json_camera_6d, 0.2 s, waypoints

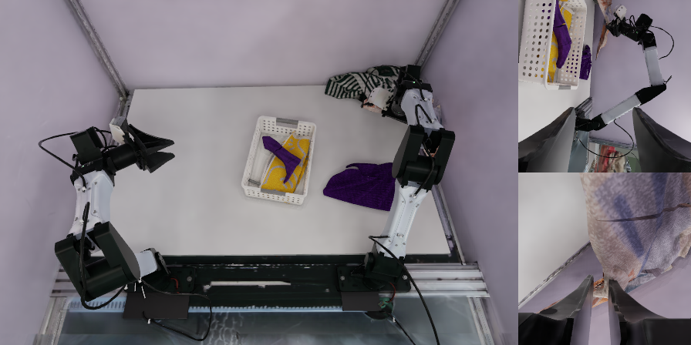R 506 -185 1066, 29 8 95, 41 -91 -5, 9. L -248 -66 849, 75 -45 48, 19 -56 -81, 50. Camera 953, -3 -50 -87
{"right": {"position": [0.506, -0.185, 1.066], "rotation": [-0.864, -0.410, 0.294, 0.414, -0.909, -0.049], "gripper": 0.009}, "left": {"position": [-0.248, -0.066, 0.849], "rotation": [-0.629, -0.700, 0.336, 0.186, -0.556, -0.810], "gripper": 0.050}}

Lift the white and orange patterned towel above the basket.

{"right": {"position": [0.505, -0.208, 1.042], "rotation": [-0.865, -0.418, 0.278, 0.397, -0.908, -0.131], "gripper": 0.000}, "left": {"position": [-0.247, -0.066, 0.849], "rotation": [-0.629, -0.701, 0.337, 0.185, -0.556, -0.810], "gripper": 0.051}}
